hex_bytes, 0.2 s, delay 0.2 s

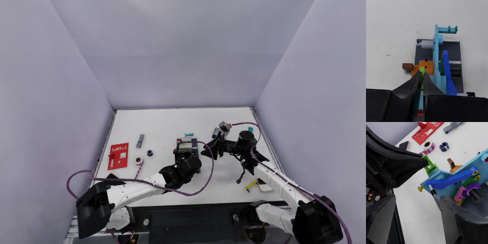R 105 637 331, -95 13 28, 30 53 79, 60. L -4 676 347, -4 27 96, 100 1 4, 5. Camera 878, 0 79 62, 100 0 0

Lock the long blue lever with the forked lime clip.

7FC8017FF7FD8028085DE7CB801804800800800FFF
